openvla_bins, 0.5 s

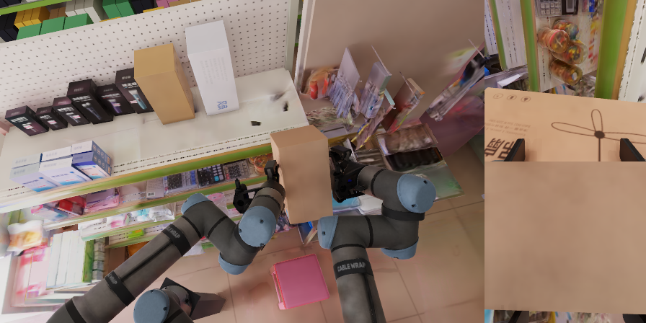R 268 19 864, -34 -17 93, -20 -95 -25, 88. L 115 54 866, 28 -29 92, -21 -95 -24, 88. Camera 868, -9 -44 -89

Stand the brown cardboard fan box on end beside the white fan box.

123 108 116 126 129 126 255 124 108 117 128 128 128 255
